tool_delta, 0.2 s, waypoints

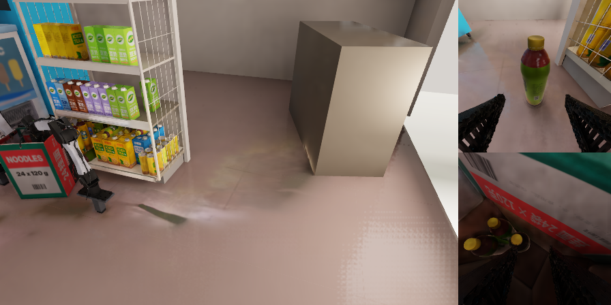R -1200 863 1516, -37 72 58, 81 -5 58, 50. L -1378 1005 1827, 51 38 77, 83 0 -55, 93. Camera 1074, 0 53 85, 100 0 0

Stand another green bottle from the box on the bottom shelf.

R505471512510505498498 L500500500500500500501
